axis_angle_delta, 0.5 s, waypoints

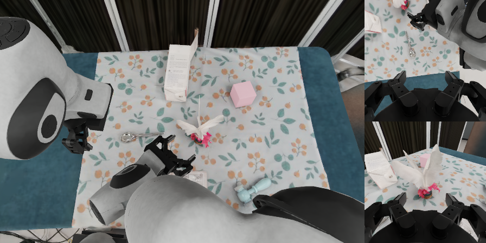R 352 11 109, 66 -56 -50, -64 -77 0, 85. L 325 236 302, -3 -1 -100, -100 3 3, 85. Camera 151 3 858, 36 2 -93, 9 -100 1

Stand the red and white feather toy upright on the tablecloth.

right position: 0.1 0.1 -0.2; rotation: -0.19 -0.67 -0.71 0.2
